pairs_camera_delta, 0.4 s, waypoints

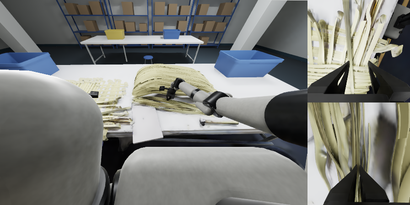R 129 -30 790, -25 63 73, 26 -68 68, 7. L -424 39 577, 16 65 74, 29 68 -67, 49. Base. Camera 586, 0 -70 -71

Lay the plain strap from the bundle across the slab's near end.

R: position x=+0 y=-4 z=-1 rotation rx=+0.1 ry=+0.3 rz=+0.1 grip=-7 | L: position x=-1 y=+0 z=+0 rotation rx=+0.3 ry=-0.1 rz=+0.0 grip=+1 | base forward=+0 left=+0 turn_left=+0.0
